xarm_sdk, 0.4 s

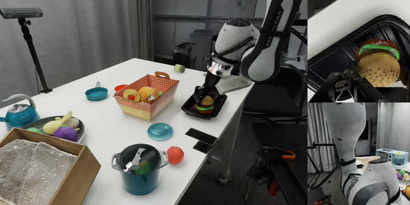R 368 -348 53, 17 -26 -95, 84 54 0, 65. Camera 482 397 459, 12 -87 -48, -99 -13 -2
arm.set_servo_cartesian([368.4, -347.8, 52.9, -180.0, 17.9, 122.9])
arm.set_gripper_position(627)

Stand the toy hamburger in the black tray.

arm.set_servo_cartesian([377.6, -358.5, 40.8, -179.8, 19.1, 122.8])
arm.set_gripper_position(237)
